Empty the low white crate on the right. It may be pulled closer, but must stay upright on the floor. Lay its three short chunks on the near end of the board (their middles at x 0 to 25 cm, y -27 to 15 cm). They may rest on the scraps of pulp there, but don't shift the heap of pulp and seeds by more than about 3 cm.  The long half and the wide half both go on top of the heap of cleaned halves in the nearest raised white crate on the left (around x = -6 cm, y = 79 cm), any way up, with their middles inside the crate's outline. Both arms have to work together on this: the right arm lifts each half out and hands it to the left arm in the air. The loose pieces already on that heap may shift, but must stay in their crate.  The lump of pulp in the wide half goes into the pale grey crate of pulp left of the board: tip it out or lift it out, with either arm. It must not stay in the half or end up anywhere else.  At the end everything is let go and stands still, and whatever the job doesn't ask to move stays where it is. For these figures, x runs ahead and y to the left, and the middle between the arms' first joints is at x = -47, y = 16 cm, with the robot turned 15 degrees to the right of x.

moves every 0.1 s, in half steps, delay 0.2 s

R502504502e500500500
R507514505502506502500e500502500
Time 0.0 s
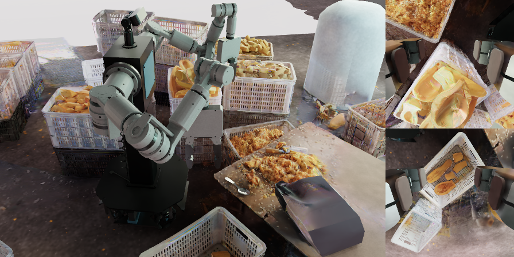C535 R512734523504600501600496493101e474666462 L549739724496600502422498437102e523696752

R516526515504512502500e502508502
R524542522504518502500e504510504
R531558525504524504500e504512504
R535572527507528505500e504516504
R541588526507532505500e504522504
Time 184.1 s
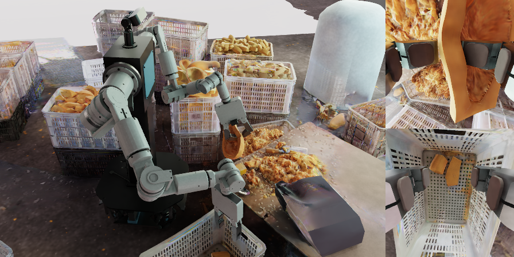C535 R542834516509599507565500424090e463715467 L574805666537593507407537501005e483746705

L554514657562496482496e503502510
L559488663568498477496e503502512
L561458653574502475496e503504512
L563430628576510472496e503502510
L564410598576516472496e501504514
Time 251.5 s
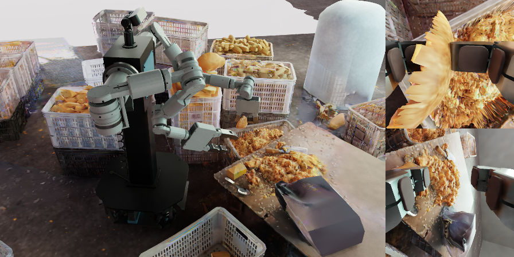C535 R550776615579546540552415495089e501654554 L594835750508594534597500477000e504732725

hold
hold
hold
hold
hold
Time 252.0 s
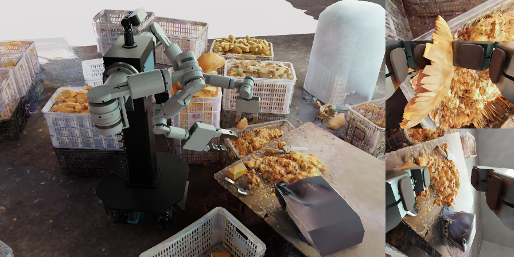C535 R550776615579546540552415495089e501654554 L594835750508594534597500477000e504732725

hold
hold
hold
hold
hold
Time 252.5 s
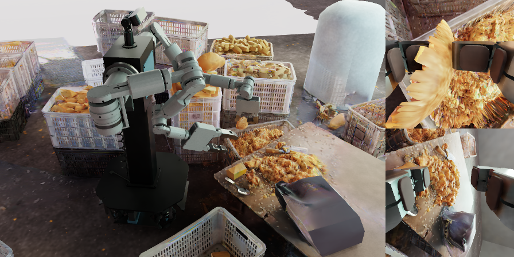C535 R550776615579546540552415495089e501654554 L594835750508594534597500477000e504732725

hold
hold
hold
hold
hold
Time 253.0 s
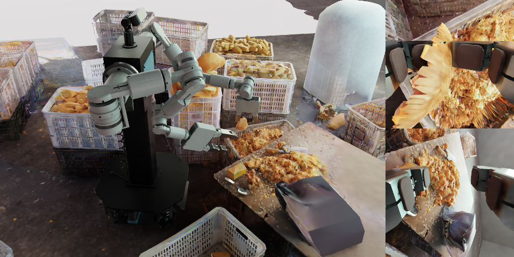C535 R550776615579546540552415495089e501654554 L594835750508594534597500477000e504732725

hold
hold
hold
hold
hold
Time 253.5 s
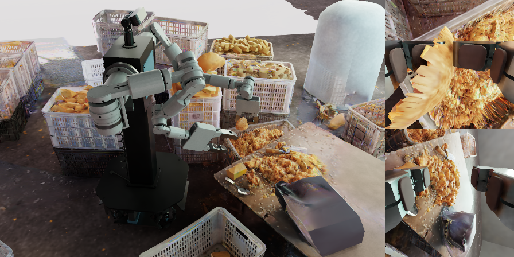C535 R550776615579546540552415495089e501654554 L594835750508594534597500477000e504732725

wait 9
L499500492
L500502484
L502502480
L500502476
L501500474
L501500474
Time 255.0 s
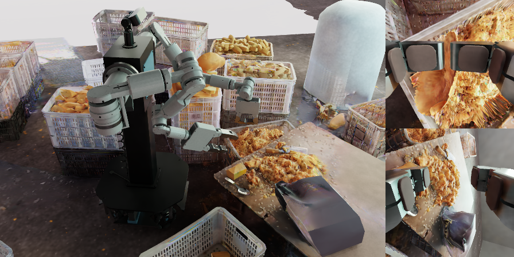C535 R550776615579546540552415495089e501654554 L594835746507594534597500478001e504731724

L501502474e506494501
L501502474e508494503
L502500478
L502500476
L502500476
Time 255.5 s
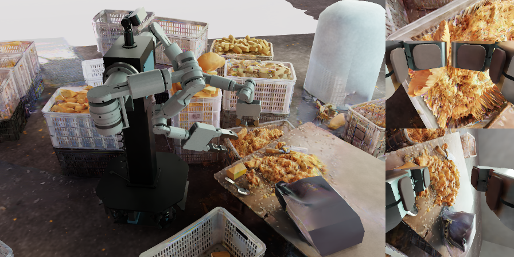C535 R550776615579546540552415495089e501654554 L594835740508594534598500478000e505730721

L501502474
L502506476
L502508478
L502510480e510490503
L500514480e511490505
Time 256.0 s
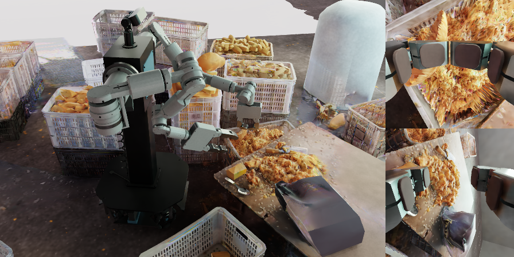C535 R550776615579546540552415495089e501654554 L594837733507594534597500478000e506728719

L503514486
L502516484
L502516480
L500516480
L500514482
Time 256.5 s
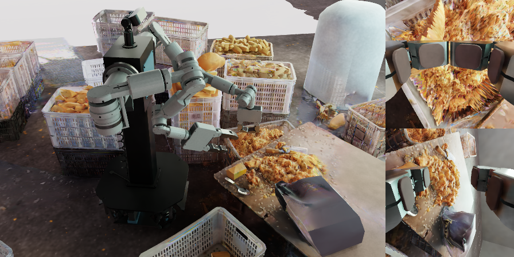C535 R550776615579546540552415495089e501654554 L595841729508594534597500478000e508725717

L501512486
L501506492500500500514e509490505
L500500498500500500508e507496511
L503498506502500500506
L500500502500500500505
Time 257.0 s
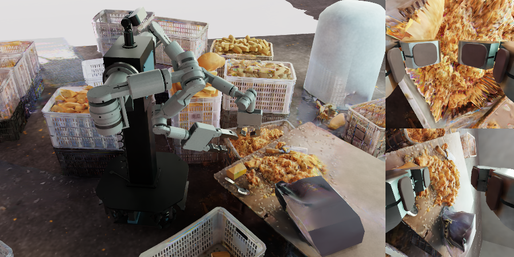C535 R550776615579546540552415495089e501654554 L595843725508594534597500478008e510723715

L500502500500500500511
L502502500500500500515
L500498500500500500520
L500498500500500500519e503502514
L500494496500500500524e503500514
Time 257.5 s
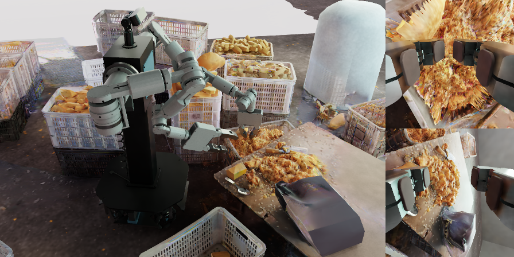C535 R550776615579546540552415495089e501654554 L595843726507594534598500478031e510722716

L502488500500500500518
L499482494500500500514
L499476492500500500508
L499476490
L499474492
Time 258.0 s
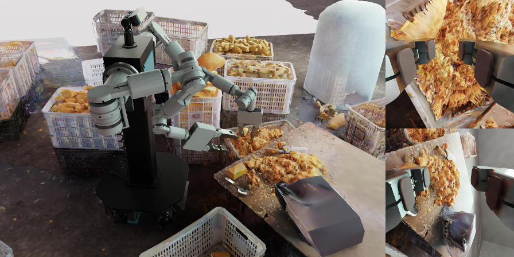C535 R550776615579546540552415495089e501654554 L595839724508594534598500478063e511722718

L497474490
L497476490e501502514
L499476490500500500505e503500514
L500474496
L499474492
